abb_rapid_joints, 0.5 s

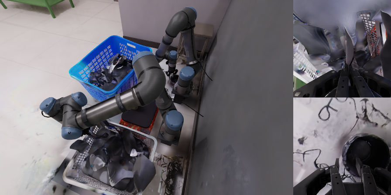R joints -110 -116 -134 157 -86 -143, 144 -441 116, -7 -4 -100, -84 -54 8, 39. L joints -53 -110 -87 -87 101 58, 488 494 363, -32 0 -95, -37 -92 13, 2. Camera 41 641 1158, 20 -55 -81, -94 -35 0
T_ROB_R: MoveAbsJ [-109.6,-115.8,-134.0,157.2,-86.2,-143.1], vmax, fine, tool0;
T_ROB_R: g_MoveTo 39.1;
T_ROB_L: MoveAbsJ [-53.1,-110.4,-87.4,-87.2,101.2,57.5], vmax, fine, tool0;
T_ROB_L: g_MoveTo 1.8;

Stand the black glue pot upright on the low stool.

T_ROB_R: MoveAbsJ [-109.9,-119.4,-134.1,161.0,-86.1,-143.4], vmax, fine, tool0;
T_ROB_R: g_MoveTo 39.2;
T_ROB_L: MoveAbsJ [-56.2,-108.9,-84.6,-91.1,99.2,60.0], vmax, fine, tool0;
T_ROB_L: g_MoveTo 0.0;
